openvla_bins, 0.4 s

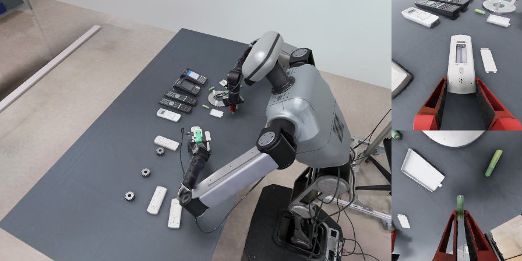R 206 -109 1535, 4 67 74, 95 -25 18, 9. L 9 71 1449, -8 -17 98, 100 -7 7, 49. Camera 1167, 0 -64 -76

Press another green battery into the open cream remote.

58 168 93 106 148 142 0 128 128 128 128 128 128 13
